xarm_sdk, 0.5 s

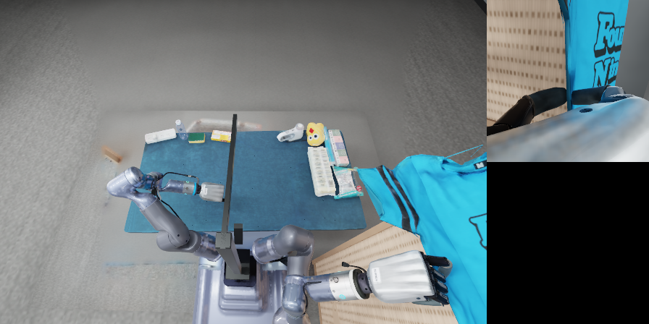R -132 -429 846, 9 -96 -27, 9 -26 96, 0, tips 15 98 112, 1 103 143, -5 80 82, -21 78 76, -36 78 70. L 230 110 279, 7 -11 -99, -9 -99 10, 53, tips -9 84 134, 3 132 153, 12 75 84, 26 81 77, 40 82 66. Camera -178 -50 1375, 49 3 -87, 3 -100 -2
right.set_servo_cartesian([-131.5, -428.7, 846.1, 105.5, 3.4, 6.1])
right.set_gripper_position(0)
right.move_thumb(15.0, 98.3, 112.4)
right.move_index(1.3, 102.5, 143.4)
right.move_middle(-5.4, 79.8, 82.1)
right.move_ring(-21.4, 78.3, 76.0)
right.move_little(-36.0, 78.3, 70.2)
left.set_servo_cartesian([230.1, 109.9, 278.8, 174.2, -4.4, -4.7])
left.set_gripper_position(447)
left.move_thumb(-9.4, 83.9, 134.3)
left.move_index(3.1, 131.5, 153.2)
left.move_middle(11.9, 74.5, 83.8)
left.move_ring(25.8, 80.9, 76.7)
left.move_little(40.4, 82.4, 66.1)

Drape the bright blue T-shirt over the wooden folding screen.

right.set_servo_cartesian([-132.3, -443.0, 823.2, 106.9, 3.1, 4.3])
right.move_thumb(14.9, 98.2, 112.8)
right.move_index(1.3, 102.6, 143.5)
left.set_servo_cartesian([230.3, 109.9, 279.0, 174.2, -4.4, -4.8])
left.set_gripper_position(512)
left.move_thumb(-9.4, 84.3, 134.0)
left.move_index(3.2, 130.9, 153.1)
